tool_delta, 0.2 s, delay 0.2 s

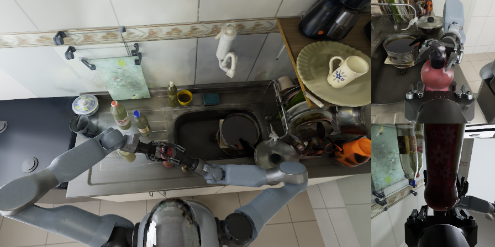R -119 874 288, -86 -35 37, -40 0 -92, 46. L -99 964 275, 77 64 -6, -7 -1 -100, 58. Camera 1266, -1 90 43, 100 1 0

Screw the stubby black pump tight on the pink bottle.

R502496499492500503501 L497493495463499533481
